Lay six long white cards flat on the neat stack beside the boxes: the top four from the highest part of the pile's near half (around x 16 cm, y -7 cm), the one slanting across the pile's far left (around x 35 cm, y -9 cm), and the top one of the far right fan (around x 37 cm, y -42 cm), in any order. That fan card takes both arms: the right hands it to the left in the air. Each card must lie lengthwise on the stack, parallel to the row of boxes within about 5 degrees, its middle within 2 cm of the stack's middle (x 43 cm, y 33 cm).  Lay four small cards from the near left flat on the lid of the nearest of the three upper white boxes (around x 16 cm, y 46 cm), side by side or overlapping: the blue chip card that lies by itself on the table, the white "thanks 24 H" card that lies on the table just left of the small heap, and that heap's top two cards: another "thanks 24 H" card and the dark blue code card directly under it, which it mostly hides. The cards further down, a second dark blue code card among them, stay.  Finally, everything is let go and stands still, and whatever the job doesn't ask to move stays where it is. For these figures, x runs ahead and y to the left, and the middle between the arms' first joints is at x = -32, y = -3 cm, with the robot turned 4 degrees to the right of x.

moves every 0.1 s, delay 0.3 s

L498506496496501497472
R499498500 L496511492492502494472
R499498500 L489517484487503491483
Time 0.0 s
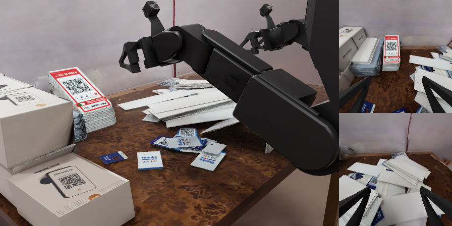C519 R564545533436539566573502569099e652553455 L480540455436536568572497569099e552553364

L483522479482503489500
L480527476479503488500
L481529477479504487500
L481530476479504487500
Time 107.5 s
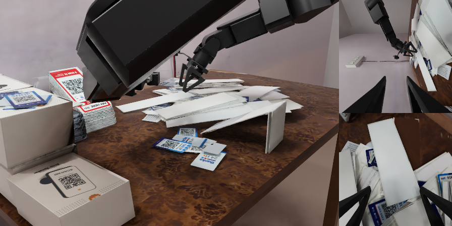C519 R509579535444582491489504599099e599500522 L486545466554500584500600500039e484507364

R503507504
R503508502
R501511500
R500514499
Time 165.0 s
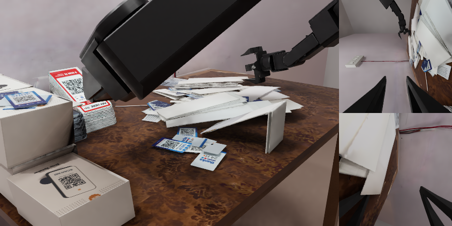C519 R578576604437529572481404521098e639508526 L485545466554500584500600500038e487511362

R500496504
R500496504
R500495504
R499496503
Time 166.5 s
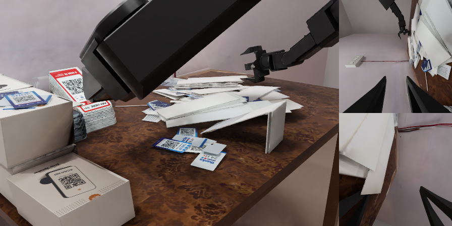C519 R577576606437528573482404521098e636509525 L485545466554500584500600500038e487511362

R506503508
R503500508
R503500508
R502501505
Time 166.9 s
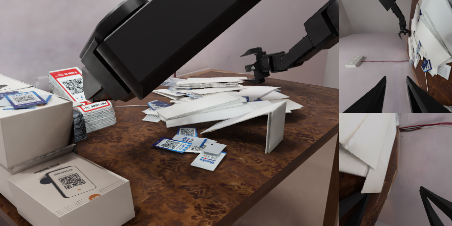C519 R578577607437528572482404521098e632510525 L485545466554500584500600500038e487511362

R502501502
hold
hold
R500501495500498500500
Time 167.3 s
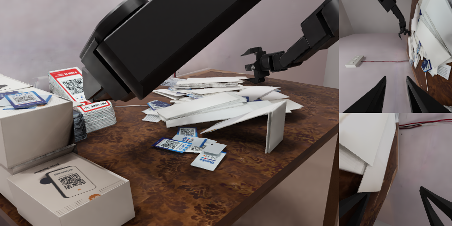C519 R578577609437528573481404521098e630510524 L485545466554500584500600500038e487511362

R499501491500496500500
R500502487500495500500
R502503486500496499500
R501508486499497498500
R497511487498497498500
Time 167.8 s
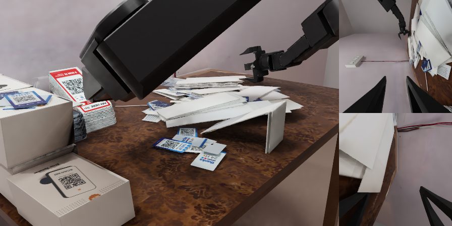C519 R576574608435525571484403519098e632510525 L485545466554500584500600500038e487511362

R495510491499497498500
R495508493
R496508494
R498508494
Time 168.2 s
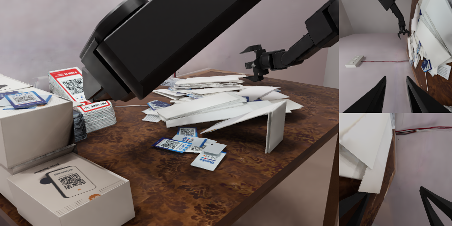C519 R576574606434526570483403519098e635509525 L485545466554500584500600500038e487511362

R500508495
R501508496
R501507496
R501507496
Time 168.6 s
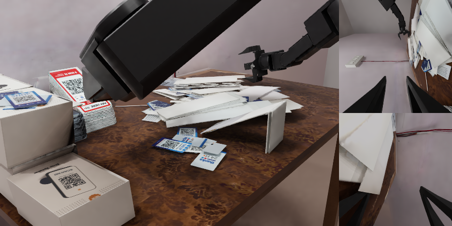C519 R575575606433526570483403519098e634509525 L485545466554500584500600500038e487511362

R500505497
R500504497
R501503498
R501503498
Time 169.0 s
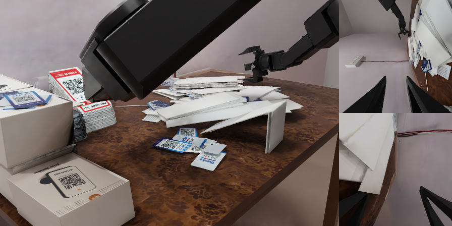C519 R575575605433526570482404519098e634509525 L485545466554500584500600500038e487511362

R501502498
R502502499
R501502499
hold
hold
